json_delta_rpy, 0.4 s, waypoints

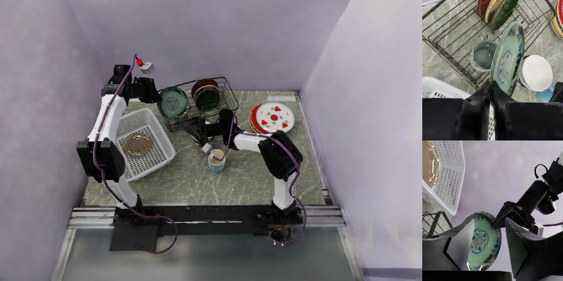R 326 103 233, -17 99 -3, -14 1 99, 48. L 460 217 265, 61 -56 -56, -47 -82 31, 5. Camera -178 3 969, 51 -2 -86, -1 -100 1

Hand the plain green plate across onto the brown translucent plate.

{"right": {"position": {"x": 0.0, "y": 0.0, "z": -0.1}, "rotation": {"roll": -0.1, "pitch": 0.1, "yaw": 0.0}, "grip": 0.53}, "left": {"position": {"x": -53.0, "y": 27.0, "z": 27.2}, "rotation": {"roll": -8.9, "pitch": 5.9, "yaw": 4.2}, "grip": 0.00}}
